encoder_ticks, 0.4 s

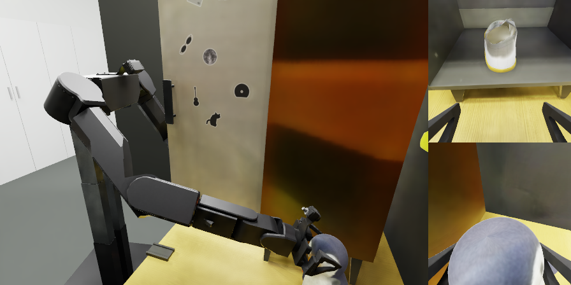R joints -50 20 36 -32 -40 3 3, 842 -313 183, 95 5 -31, 5 -100 -1, 89. L joints 25 -15 -49 89 25 32 -29, 649 52 184, 90 -23 -38, -25 -97 0, 99. Torso joints 40. Base. Camera 616 -819 653, -13 93 -34, 99 14 0
1478,2278,2456,1685,1592,2083,2086,89,2337,1880,1495,3064,2330,2413,1718,99,40,0,0,2048

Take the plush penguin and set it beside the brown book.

1487,2290,2456,1598,1592,2045,2161,50,2337,1880,1495,3064,2330,2413,1718,100,40,0,0,2048
